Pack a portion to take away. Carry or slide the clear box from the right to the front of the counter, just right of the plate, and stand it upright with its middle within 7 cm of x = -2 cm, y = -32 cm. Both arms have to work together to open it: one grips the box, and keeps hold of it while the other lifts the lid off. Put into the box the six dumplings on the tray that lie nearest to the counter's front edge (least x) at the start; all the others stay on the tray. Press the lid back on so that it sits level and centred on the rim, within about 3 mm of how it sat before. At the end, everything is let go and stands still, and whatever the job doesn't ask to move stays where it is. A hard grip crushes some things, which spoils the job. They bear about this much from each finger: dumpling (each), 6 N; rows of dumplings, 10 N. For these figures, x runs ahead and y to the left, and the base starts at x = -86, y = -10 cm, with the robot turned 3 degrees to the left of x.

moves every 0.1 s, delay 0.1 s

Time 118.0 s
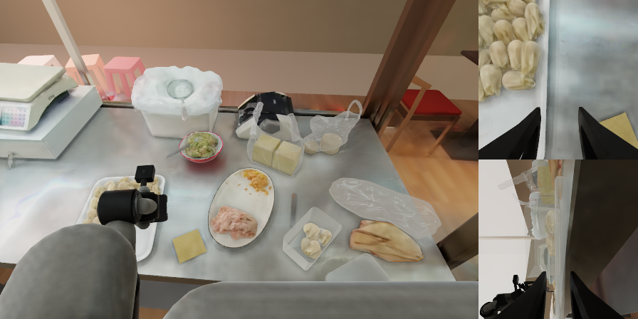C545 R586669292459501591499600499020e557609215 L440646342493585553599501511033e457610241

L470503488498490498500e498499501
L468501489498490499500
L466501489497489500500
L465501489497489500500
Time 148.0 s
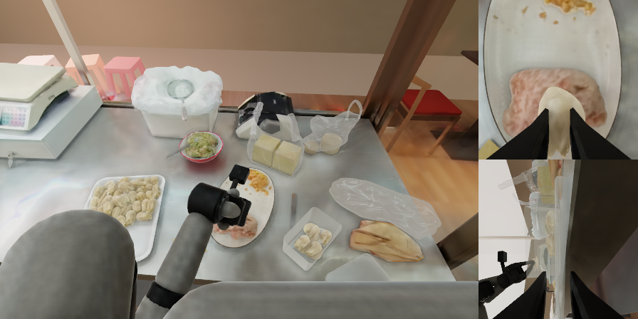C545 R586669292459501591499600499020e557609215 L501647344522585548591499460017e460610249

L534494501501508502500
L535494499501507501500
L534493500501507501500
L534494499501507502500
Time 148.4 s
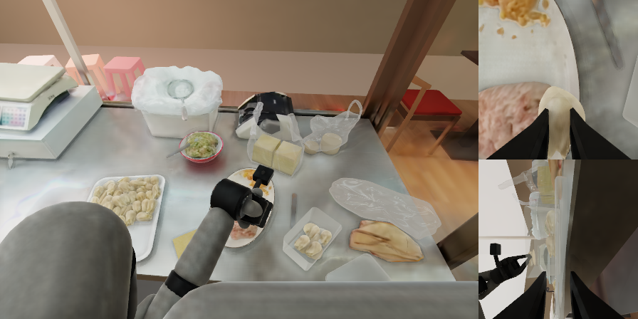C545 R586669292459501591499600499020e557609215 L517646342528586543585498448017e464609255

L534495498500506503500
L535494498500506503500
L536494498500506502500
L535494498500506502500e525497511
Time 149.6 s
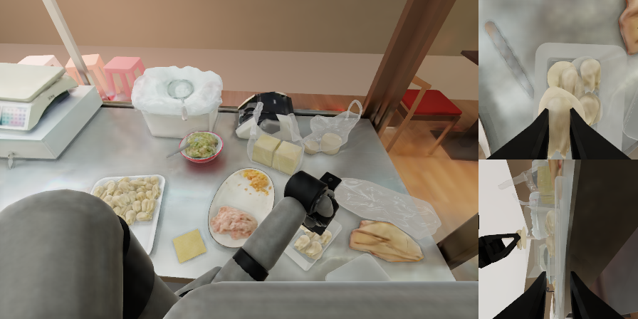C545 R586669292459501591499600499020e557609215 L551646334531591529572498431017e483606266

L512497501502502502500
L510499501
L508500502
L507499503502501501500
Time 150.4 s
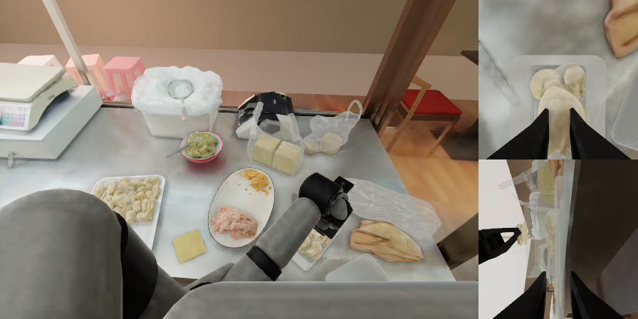C545 R586669292459501591499600499020e557609215 L557649333530592527569499428017e487604268

L503496503
L503495503
L503495503
L503495503
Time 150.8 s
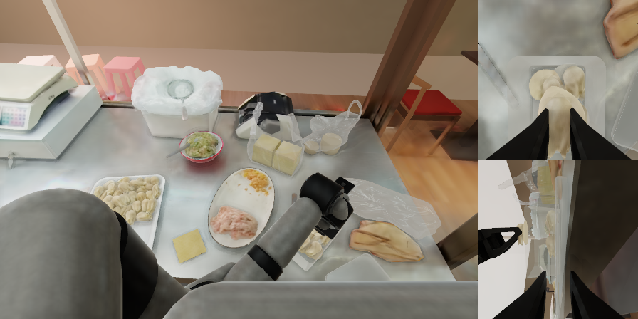C545 R586669292459501591499600499020e557609215 L557649333529592527569499428017e488604268

L502495504
L501497503
L501498501e503500497
Le503501496
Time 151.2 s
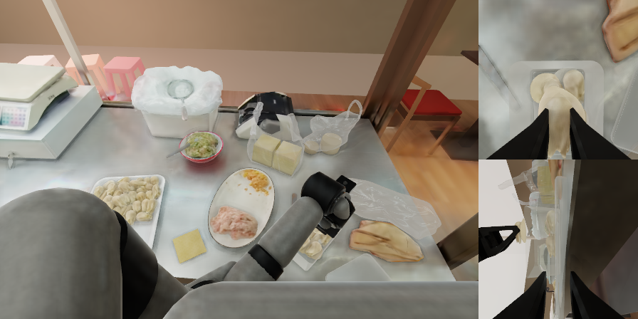C545 R586669292459501591499600499020e557609215 L558648334529591529569501428017e488604269

L502499498
L501501497
hold
hold
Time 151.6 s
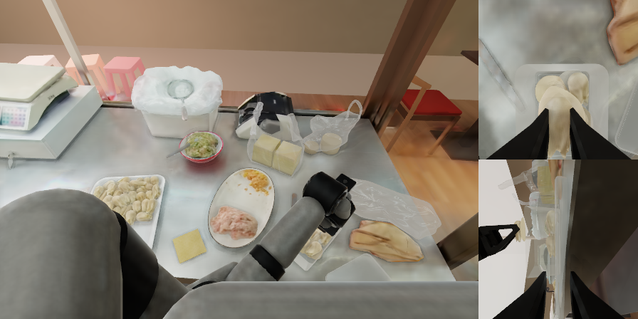C545 R586669292459501591499600499020e557609215 L558647335529591530569501428017e488604268

hold
hold
hold
hold
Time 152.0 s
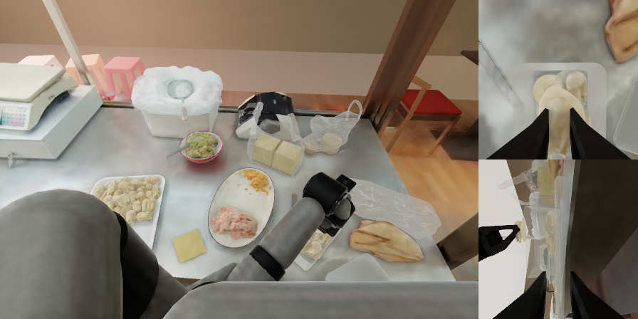C545 R586669292459501591499600499020e557609215 L558648334529591529569501428017e488604268

hold
L503511502
L506521503
L505520503
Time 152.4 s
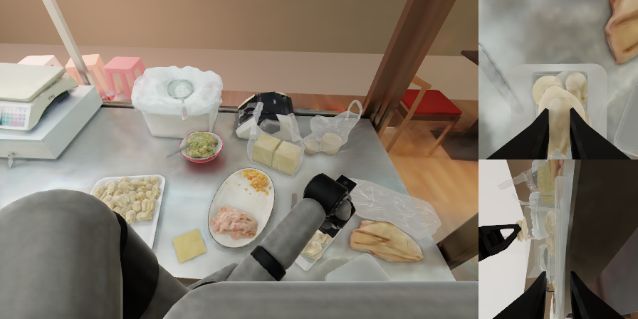C545 R586669292459501591499600499020e557609215 L559650334529591529569501427017e489604268

L501516502
L500513505
L499514503
L498512502
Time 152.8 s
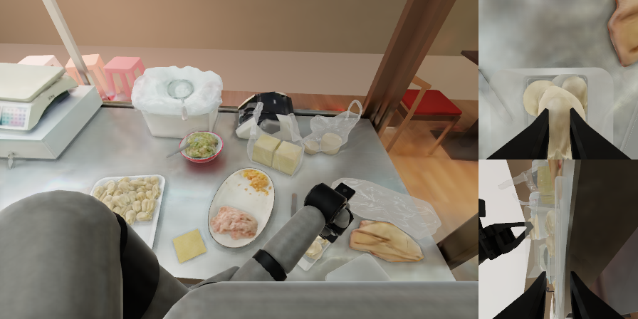C545 R586669292459501591499600499020e557609215 L560656334529591529568501427017e489604268

L499509502
L498509502
L498509502
L498509503
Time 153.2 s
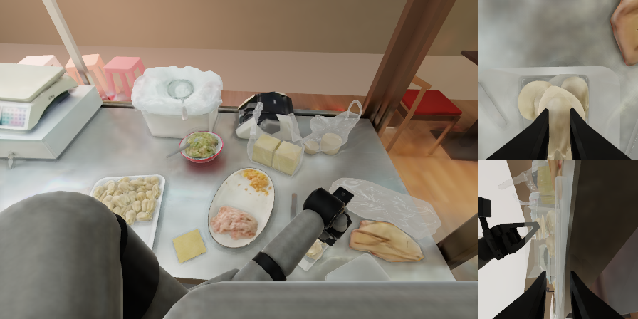C545 R586669292459501591499600499020e557609215 L560660334530591529568501427017e489604268

L498510502
L497508501
L496505501500500500515
L497504501500500500515
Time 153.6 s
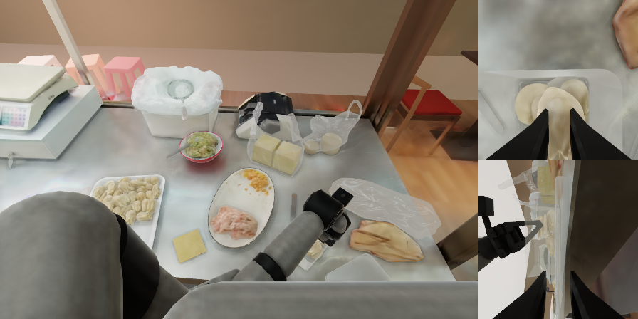C545 R586669292459501591499600499020e557609215 L561661335531591529568500427022e490604268

L497503502500499500509
L498501503
L497501503
L498501502
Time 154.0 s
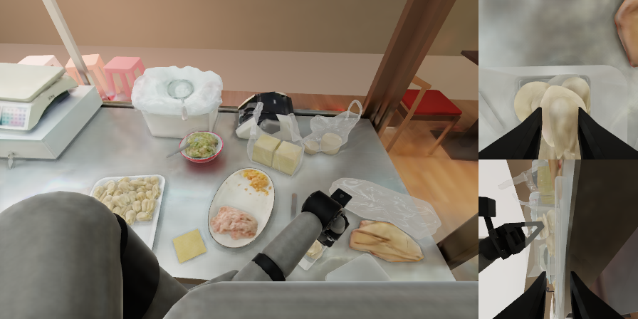C545 R586669292459501591499600499020e557609215 L560662335530591529568500427030e489604268

hold
hold
hold
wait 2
L500488500
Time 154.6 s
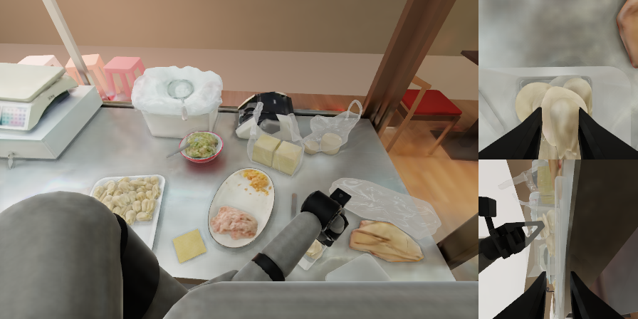C545 R586669292459501591499600499020e557609215 L560662335530591529569500427030e489604268

L500476500
L501469500
L503469499
L497468500
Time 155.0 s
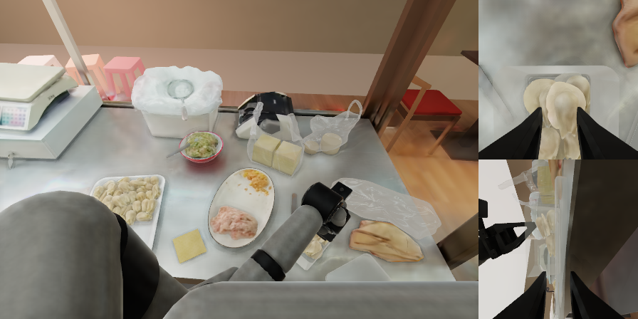C545 R586669292459501591499600499020e557609215 L559655335530591528569500428030e489604268

L492467502501499499500
L480478504503497498500
L468494503504495498500
L472504500502496500500
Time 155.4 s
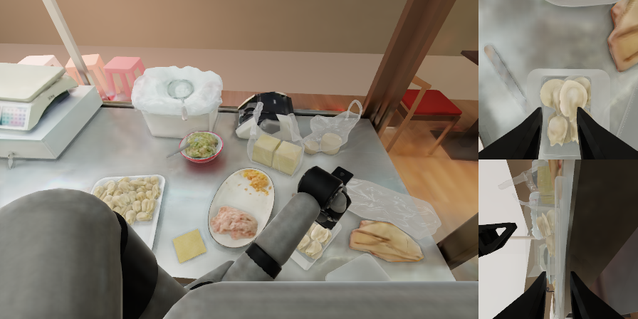C545 R586669292459501591499600499020e557609215 L555643338532589533571500430030e486605268

L474505500501495500500
L471499503503494498500
L475498504503495498500
L475503501502496498500
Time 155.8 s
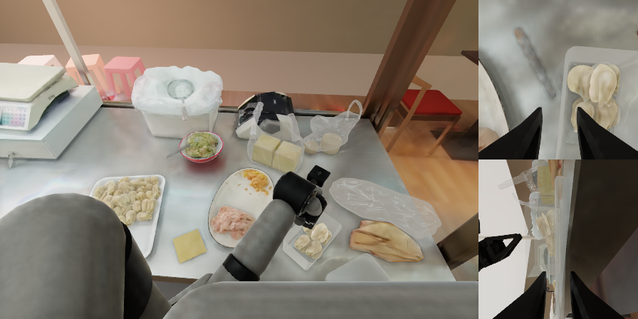C545 R586669292459501591499600499020e557609215 L543644339531587539576502436030e479607263

L471501502503495497500
L475500503502496498500
L478502499501497498500
L473500501502496496500
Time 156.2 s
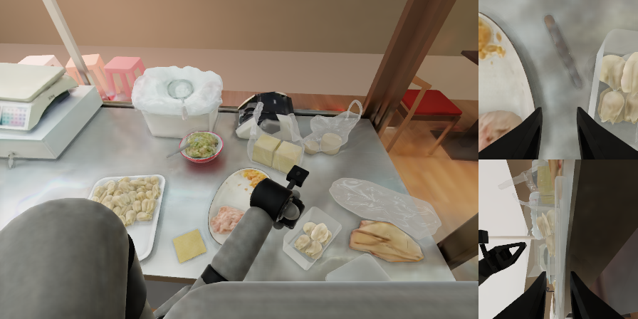C545 R586669292459501591499600499020e557609215 L531644341530584545581502441030e472609257

L477500502502496498500
L478502499501497498500
L474500501503495496500
L476500502502496498500
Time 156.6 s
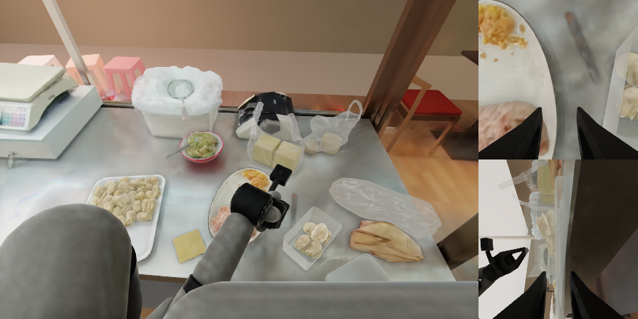C545 R586669292459501591499600499020e557609215 L521644343529582550585502447030e468610253

L479503498500497498500
L474500500501495497500
L478499502502496499500
L482502499499497499500
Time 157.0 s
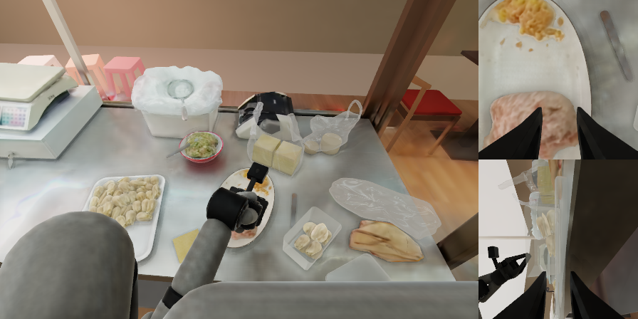C545 R586669292459501591499600499020e557609215 L509644345526579555589503454030e463610248

L476500501498495498500
L465499504499492500500
L469501500498493499500e490498496
L470502499497493499500e490498497
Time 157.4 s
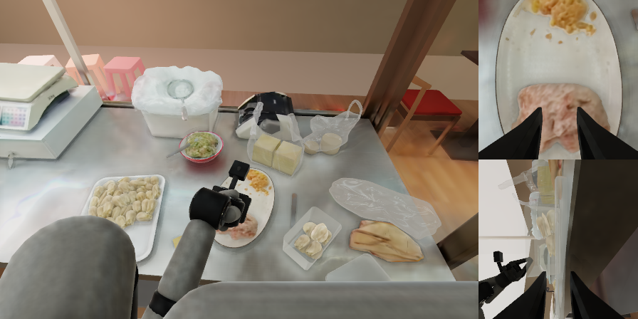C545 R586669292459501591499600499020e557609215 L497644347523579556593500462030e461610245

L465501502498493501500
L466500502498493501500
L467501500498493500500
L469502498498493499500
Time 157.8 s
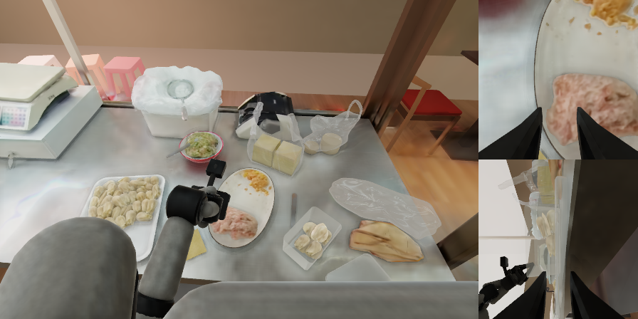C545 R586669292459501591499600499020e557609215 L483644349515580557596502472030e458610244

L469502498498493499500
L470502497497493499500
L470501497497493499500
L469502497497492499500e495499500
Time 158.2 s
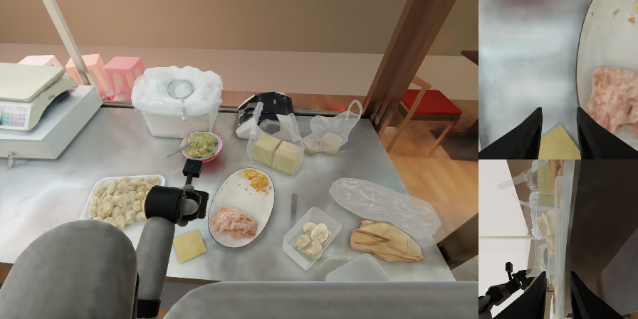C545 R586669292459501591499600499020e557609215 L466645349507582557599503485030e457610243

L470502497497491498500e497499501
L467503495497490499500
L466503495497489500500
L469503494497490499500
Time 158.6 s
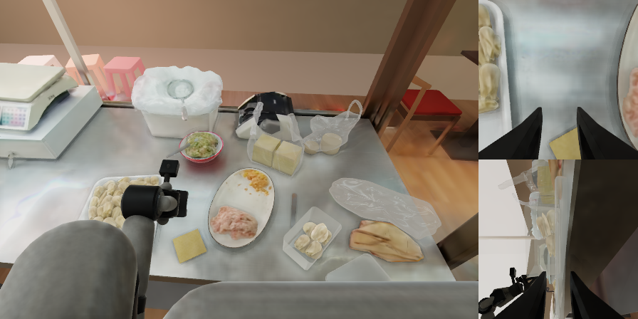C545 R586669292459501591499600499020e557609215 L454645348501583556600501497030e457610243

L469504493496490498500
L468503494497490498500
L471503494497490497500
L471501495497491498500e496498507
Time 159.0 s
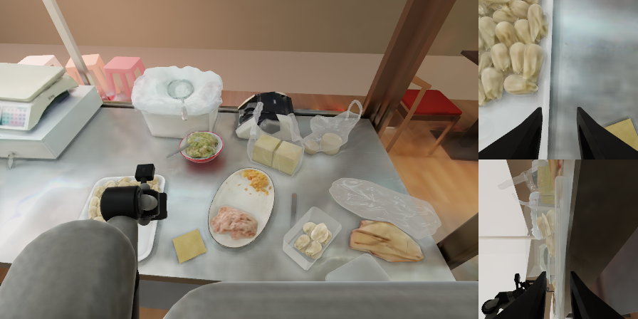C545 R586669292459501591499600499020e557609215 L437647344492586551599501514030e458610245

L471502495497491498500e494497507
L468502494497490499500
L466501494497490499500
L468501495497490499500
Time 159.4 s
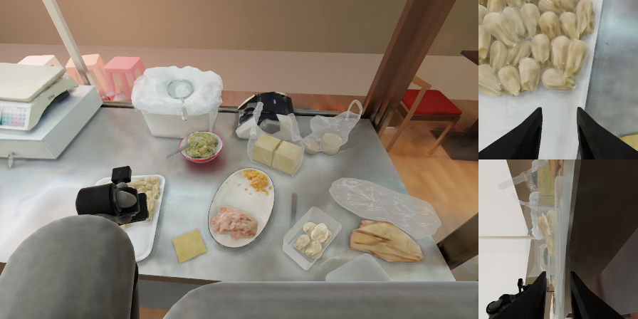C545 R586669292459501591499600499020e557609215 L425648342487587547597500526030e457610247

L470501495497490498500
L470502495498490498500
L468502495498490499500
L469502496497490499500
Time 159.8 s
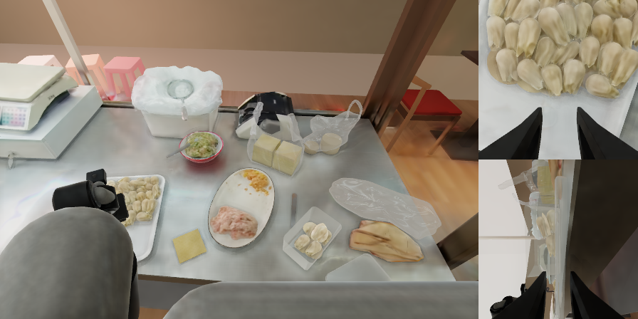C545 R586669292459501591499600499020e557609215 L409649339481589541591500542030e455608253

L468500497497490499500
L468503499498490499500
L471508499498490500500
L483506500498494500500
